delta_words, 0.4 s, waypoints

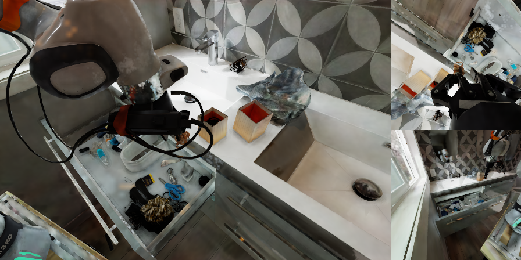R -86 373 353, 14 98 14, -98 12 16, 34. Camera 448, -4 71 71, 100 6 0

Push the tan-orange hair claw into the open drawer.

R left 75 down 36 away 28 tipaway 1 cw 40 tipleft 8 close 1
